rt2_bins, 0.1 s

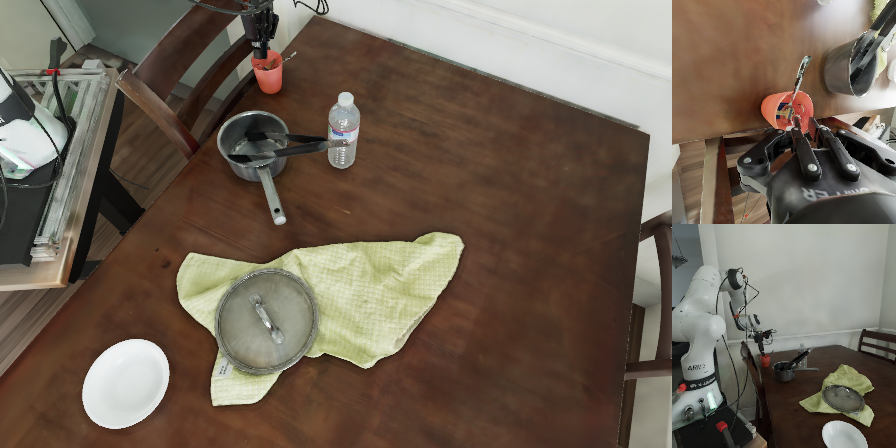R 484 217 102, -13 -53 -84, -42 -74 53, 20. Camera 590 -560 705, 6 45 -89, 100 -7 3

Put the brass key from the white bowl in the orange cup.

0 129 132 141 128 128 128 196
